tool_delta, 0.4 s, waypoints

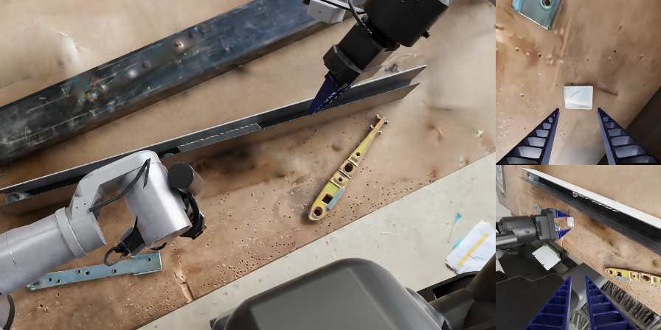R 106 656 216, -56 71 -43, 57 71 43, 21. L -121 867 74, 0 100 0, -64 0 77, 54. Camera 891, 0 98 18, 100 0 0

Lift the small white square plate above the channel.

R500500500499500500499 L499500505500500500501
